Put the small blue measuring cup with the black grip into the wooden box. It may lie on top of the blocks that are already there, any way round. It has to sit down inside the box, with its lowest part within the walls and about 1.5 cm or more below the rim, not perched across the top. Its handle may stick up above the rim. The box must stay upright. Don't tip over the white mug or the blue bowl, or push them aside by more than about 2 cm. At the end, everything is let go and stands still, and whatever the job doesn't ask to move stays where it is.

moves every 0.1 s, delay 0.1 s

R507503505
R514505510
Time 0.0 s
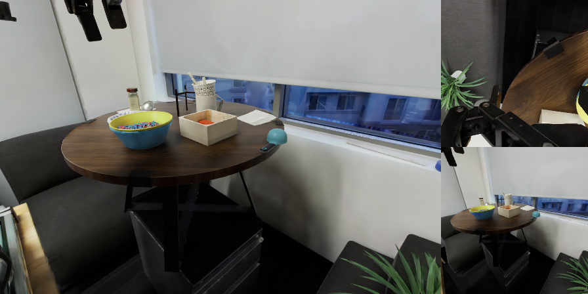C524 R456497342516599498425514564088e349443273

R525509518500500501500
R535512524
R533509522
R537509524501501502500
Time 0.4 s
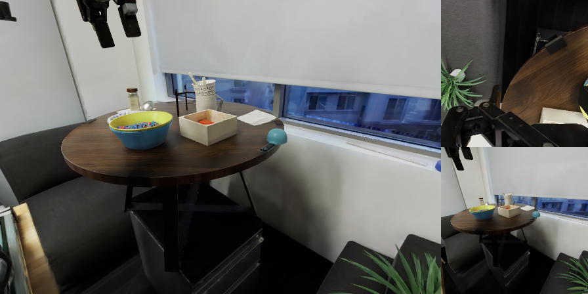C524 R460500345516599497424514564088e353440276

R540509526
R542509529501501502500
R544511531501500503500
R545512533501500504500
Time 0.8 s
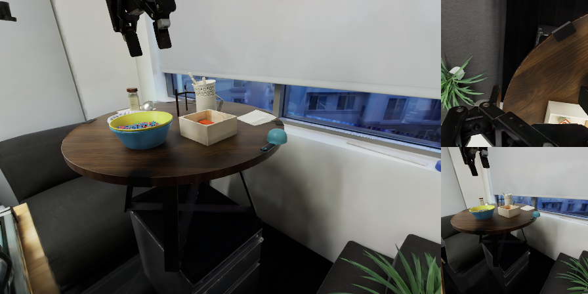C524 R470504351514599497424513564088e363434283

R545512534502500504500
R546512534502500504500
R546512534502500504500
R546512534502499504500
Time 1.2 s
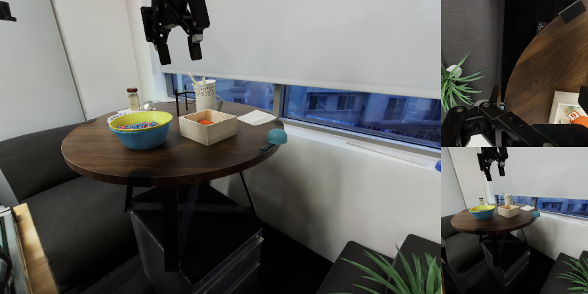C524 R481509358511599497425511565088e375429293

R546512534502499504500
R547513534502499503500
R547513533502499503500
R547514534502498503500
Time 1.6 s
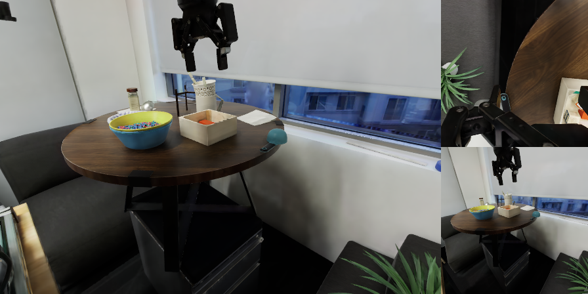C524 R492513366508600497425508565088e388427303

R547514534502498503500
R546514534502498503500
R547514533502499503500
R547514533502499503500
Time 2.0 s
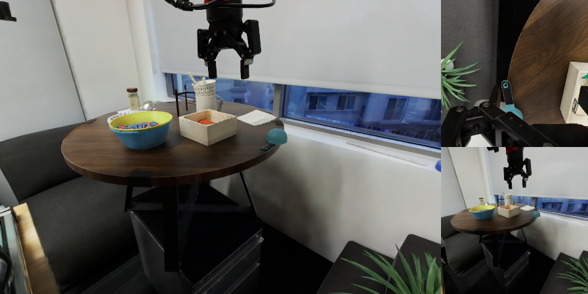C524 R503519374505600498424505565088e400429314

R547514533502499503500
R547515532502499503500
R546516531501499503500
R545516530501499503500
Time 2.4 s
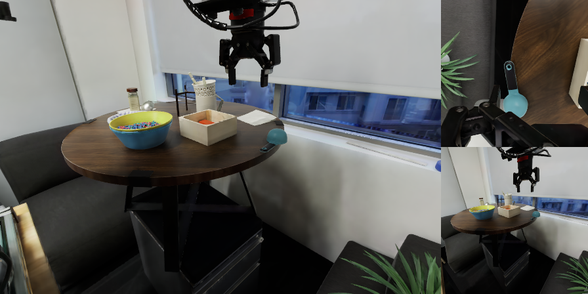C524 R515524383503600499424503565088e412433324

R544517528501498503500
R543518527501498503500
R540517525501499503500
R531512520501499503500
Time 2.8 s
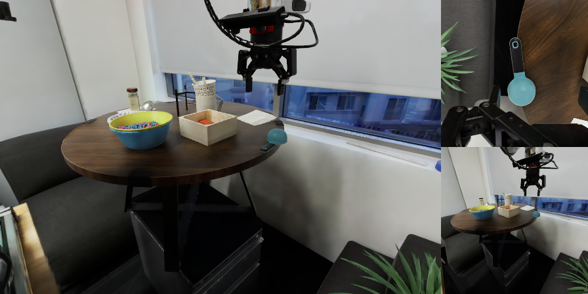C524 R525530389502600499424502565088e421439332

R525511517
R520510515
R517509513
R514508512
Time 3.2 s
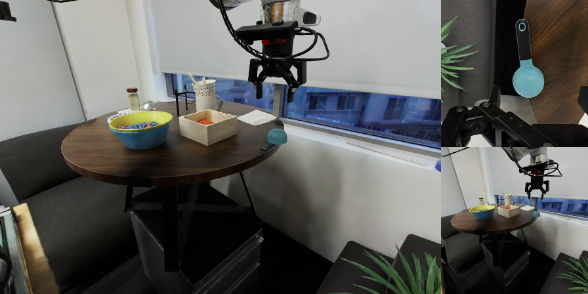C524 R534536394501600499424502566088e429447338

R512506510
R510504509
R509503508
R508502507
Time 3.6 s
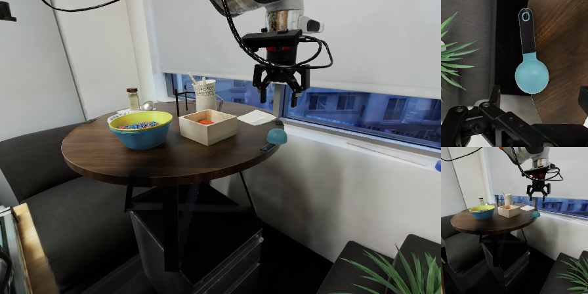C524 R537539396501600499424502566088e432451340

R507503507
R506502506
R504500505
R503498504
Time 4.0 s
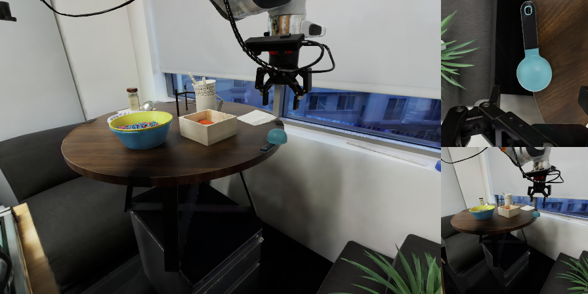C524 R538541397501600499424502566088e434453341

R502496503
R501496503502498502500
R500496503502498502500
R500496503
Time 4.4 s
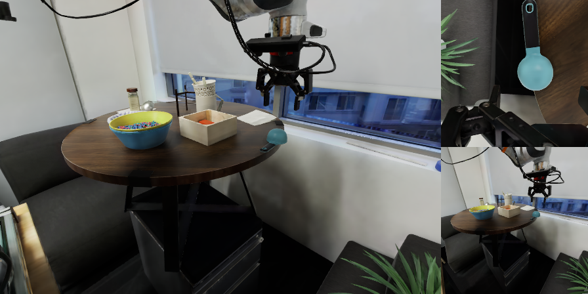C524 R539541398501600499424502565088e435453341

R501496502
R501498501
hold
hold
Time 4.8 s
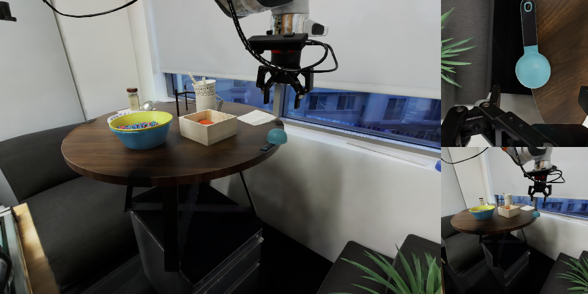C524 R539540398500600500423500564088e435454341

hold
hold
hold
hold
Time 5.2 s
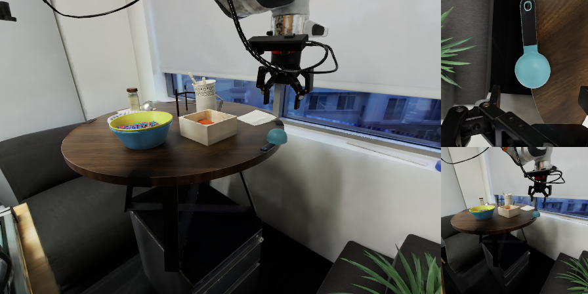C524 R539541398499600500423499564088e436454341

hold
R499507501
R499514503
R499526505
R499536507
R501541507
R501539506
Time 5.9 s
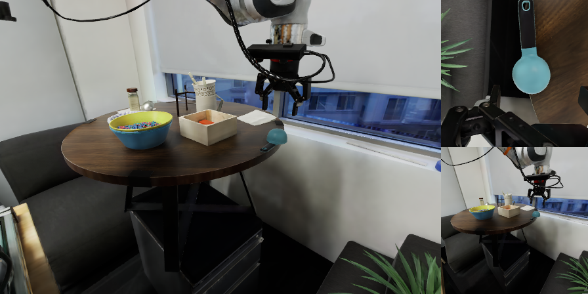C524 R538547399498600500423499564088e437456342

R501533505
R501521504
R500516503
R500513502
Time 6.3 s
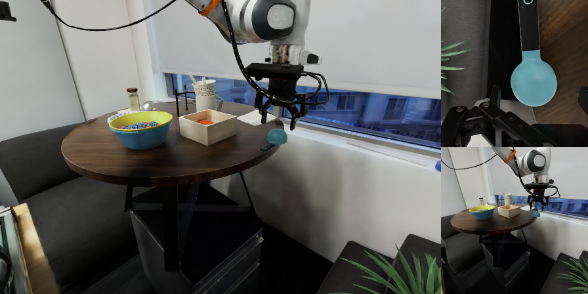C524 R539556400497600499423499563088e439459344

R500513502
R500513502
R500513502
R500513502
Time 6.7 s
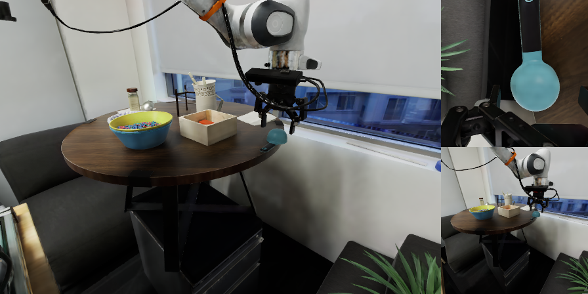C524 R538559401498600499423499564088e439460344

R500513502
R500511502
R500508501
R500505501
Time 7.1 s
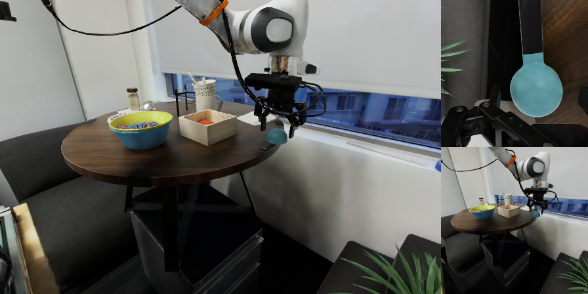C524 R538562401498600499423499564088e440461345

R500503501
R500502501
R500502501
R499502501
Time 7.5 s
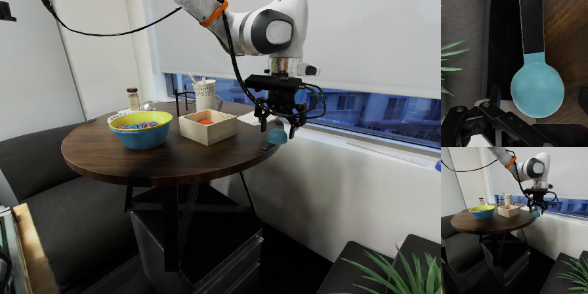C524 R539563401498600500423499564088e440461345

R498500500
R497498500
R497497500
R497496500
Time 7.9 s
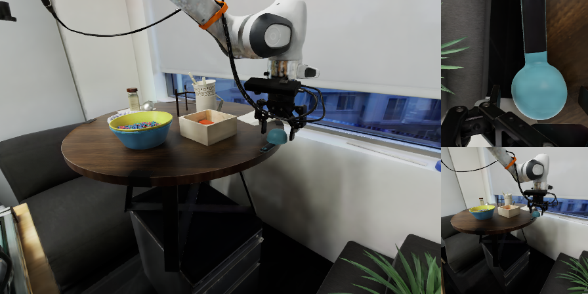C524 R539564401500600500423499564088e440461345

R498497500
R499498499
hold
hold
